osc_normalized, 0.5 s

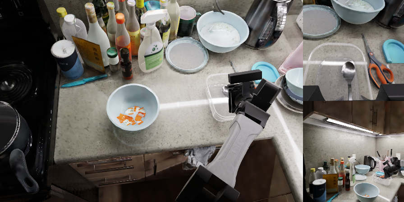R 615 -214 60, 77 13 -62, 30 -93 19, 31. Camera 151 1 778, 48 10 -87, 24 -97 1

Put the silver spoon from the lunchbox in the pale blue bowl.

[-0.009, -0.010, -0.004, 0.011, -0.002, -0.005, 0.17]
